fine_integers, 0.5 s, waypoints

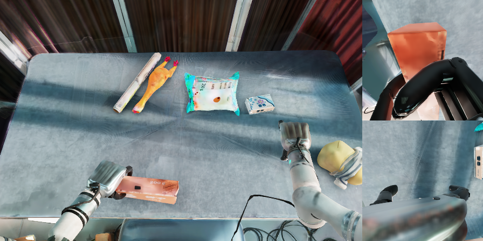R 481 -365 117, 8 -1 -100, 99 -13 8, 100, tips -1 71 137, -7 157 143, -16 79 91, -33 80 77, -49 79 65. L 361 155 104, -8 -33 -94, 98 -22 -1, 48, tips -11 91 126, 3 130 151, 11 78 90, 26 80 78, 42 87 67. Camera 188 -36 863, 47 1 -88, -3 -100 -3
48114,-36460,11678,23161,20285,754,9997,-92,7137,13744,-701,15741,14286,-1635,7947,9136,-3265,7966,7730,-4876,7870,6539,36057,15469,10361,22667,18150,-4074,4784,-1066,9115,12588,262,12984,15086,1123,7839,8999,2618,7976,7838,4160,8720,6673

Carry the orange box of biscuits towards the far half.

48117,-36445,11681,23158,20291,756,10410,-86,7206,13711,-709,15660,14306,-1635,7947,9136,-3265,7966,7730,-4876,7870,6539,42699,23867,10395,16176,23370,-2837,0,-1066,9113,12590,260,12997,15088,1123,7839,8999,2617,7976,7838,4160,8720,6673
